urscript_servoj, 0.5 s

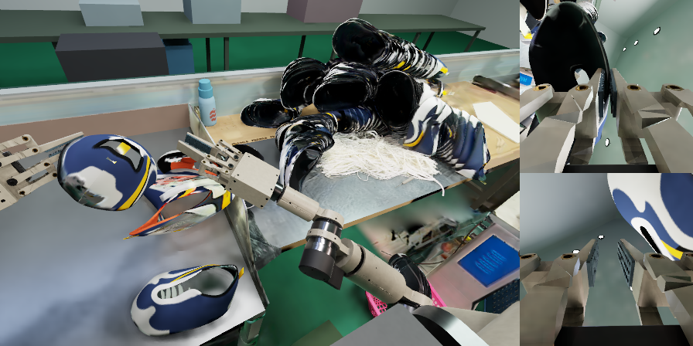R joints 130 -94 47 97 4 -12 17, 555 -92 333, 66 69 30, -74 67 6, 21. L joints -133 -80 124 -94 88 -35 118, 564 80 373, 34 -93 11, 41 25 88, 5. Base. Head -26 45. Camera 164 -25 631, 63 -37 -69, -43 -90 9
servoj([2.2717, -1.6332, 0.8268, 1.6853, 0.0780, -0.2121, 0.3004]) # right
rq_move(184) # right
servoj([-2.3295, -1.3995, 2.1668, -1.6372, 1.5349, -0.6175, 2.0590]) # left
rq_move(239) # left
set_base([0.000, 0.000, 0.0000])
set_head([-0.4503, 0.7799])

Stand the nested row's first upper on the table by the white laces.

rq_move(183) # right
servoj([-2.5383, -1.3125, 2.2453, -1.6479, 1.7506, -0.7556, 2.3823]) # left
rq_move(255) # left
set_base([0.000, 0.000, -0.0007])
set_head([-0.4485, 0.7785])
